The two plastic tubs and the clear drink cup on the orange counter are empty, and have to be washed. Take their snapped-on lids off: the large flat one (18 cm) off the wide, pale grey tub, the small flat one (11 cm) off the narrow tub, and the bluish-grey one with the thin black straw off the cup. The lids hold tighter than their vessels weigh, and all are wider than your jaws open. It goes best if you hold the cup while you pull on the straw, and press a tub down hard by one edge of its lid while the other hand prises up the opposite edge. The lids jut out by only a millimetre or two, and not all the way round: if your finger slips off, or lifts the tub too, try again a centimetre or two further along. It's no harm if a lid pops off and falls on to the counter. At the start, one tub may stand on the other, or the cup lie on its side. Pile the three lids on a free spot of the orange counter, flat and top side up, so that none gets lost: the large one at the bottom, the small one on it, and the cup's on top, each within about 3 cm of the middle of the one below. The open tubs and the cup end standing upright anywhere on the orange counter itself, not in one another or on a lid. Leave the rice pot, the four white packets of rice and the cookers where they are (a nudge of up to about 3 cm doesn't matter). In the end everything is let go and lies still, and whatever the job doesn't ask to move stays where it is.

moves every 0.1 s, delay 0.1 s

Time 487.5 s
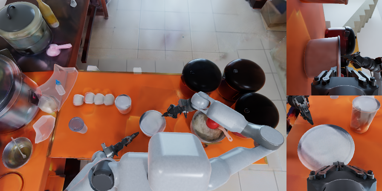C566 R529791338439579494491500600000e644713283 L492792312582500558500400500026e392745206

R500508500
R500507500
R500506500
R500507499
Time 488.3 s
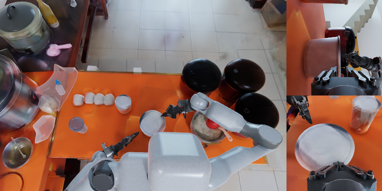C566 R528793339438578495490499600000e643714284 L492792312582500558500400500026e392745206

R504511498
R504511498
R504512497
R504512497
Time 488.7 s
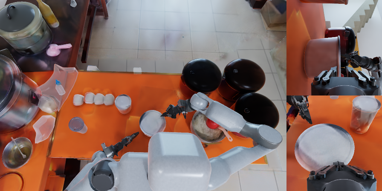C566 R528793339437578495490499599000e643714284 L492792312582500558500400500026e392745206

R504512497
R504512497
R504512497
R505512497
R505512497
R505512497
R505512497 L503499502
R505513497 L506499503
R505513497 L509498506
R505513497 L511498507
R505513497 L508497505
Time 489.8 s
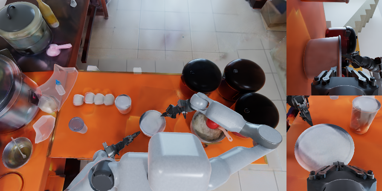C566 R528793339437578495490499599000e643714284 L495792314582501558500400500026e393748207

R505513497 L505497503
R505512497 L502498501
R505512497 L501498500e498499503
R505512497 L501498500
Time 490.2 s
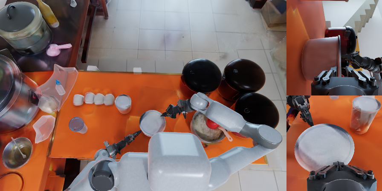C566 R528793339437578495490499599000e643714284 L496792315582501558500400500026e393749207

R505512497 L501498500
R505512497 L501498500
R505512497
R505512497
R505512497
R505512497
R505512497
R505512497 L501500501
R505512497 L504500502
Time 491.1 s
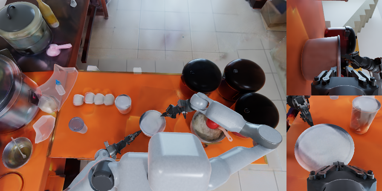C566 R528793339437578495490499599000e643714284 L497792315582500558500400500026e393749208

R505512497 L505500503
R505513497 L505500504
R505513497 L504501504
R505512496 L502501502
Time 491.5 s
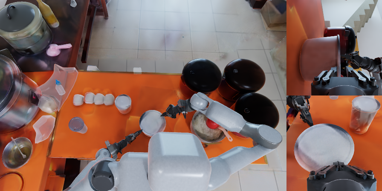C566 R528793339437578495490498600000e643714284 L498791316582500558500400500025e393751208

R505513495
R505513495
R505513495 L500500500
R505513495 L500499500
R505513495 L500497500
R505513495 L500496500
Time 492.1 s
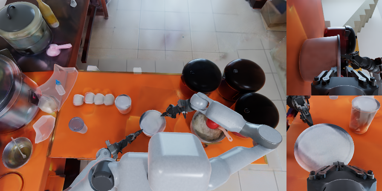C566 R528793339437578495490498600000e643714284 L498791316582500558500400500025e394751208

R505513495 L501494501
R505514495 L502493502
R505514495 L504493503
R505513495498500497500 L504494503
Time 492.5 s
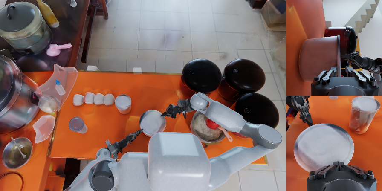C566 R528793340437578495490498600000e643714284 L499791317582501558501400501026e394751208

R505513495498500497500 L504494503
R505513494 L504494503
R505513494 L504494503
R505512494 L504494503
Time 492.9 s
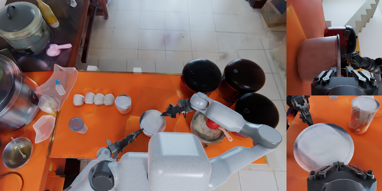C566 R528793340437578495490498599000e643714284 L500790317582501558501400501026e394752209

R505512494498501498500 L503495502e497500504
R505512494 L501495501e497499504
R505513493498500498500 L500496500
R505513493498500498500 L500496501
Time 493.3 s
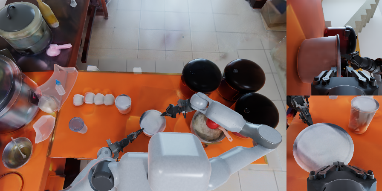C566 R528793340437578496490497599000e643714284 L500790317582501558501400501026e393752210

R505513493498501497500 L500500500500500500500
R505513493497501497500
R505513493497500498500
R505513493497500498500
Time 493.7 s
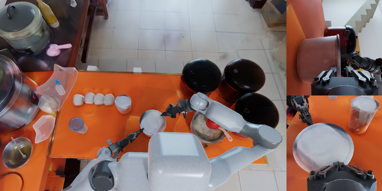C566 R527793340437578496490497599000e643714284 L500790317582501558501400501026e393752210

R505514493498501498500
R505514493498501497500
R505514493497500497500
R506514493497500497500
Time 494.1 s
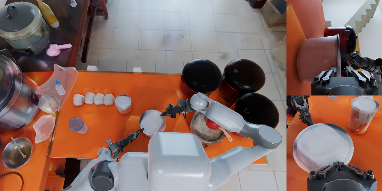C566 R527793340437578496490497599000e643714284 L500791317582501558501400501026e393752210

R506513493497500498500
R506513493498501498500
R506513493498501497500
R506514493497501497500
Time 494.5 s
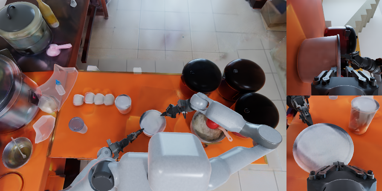C566 R527793340437577496490497599000e643714284 L500791317582501558501400501026e393752210

R506514493497500497500
R506513494497500497500
R505513494497500497500
R505513494498501498500
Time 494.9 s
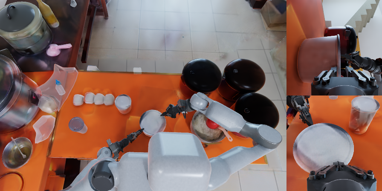C566 R527793340437578496490498599000e643714284 L500791317582501558501400501026e393752210

R506513494498501498500 L501498502
R506513493498501497500 L503498503499500501500
R506513493497501497500 L506497505498500503500
R506513493497500497500 L507496506498500504500
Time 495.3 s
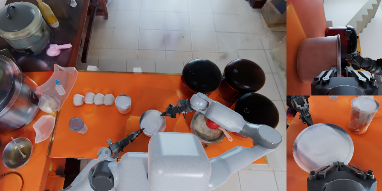C566 R527793340437578496490497600000e643714284 L502791318582504558503400503025e393752210

R506513493497500498500 L507495507498500504500
R506513493497500498500 L507495507498500504500
R506513493497501497500 L505495505
R505513492497501497500 L502495503
